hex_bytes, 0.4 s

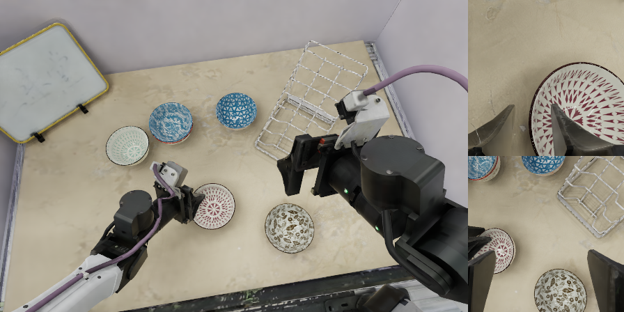R 122 452 174, -35 53 78, 94 23 26, 87. L -105 680 169, 54 45 71, 84 -25 -48, 32. Camera 738, -1 93 37, 100 1 0

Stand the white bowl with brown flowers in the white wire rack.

8008008008008008000008008008007F17F4807FFF
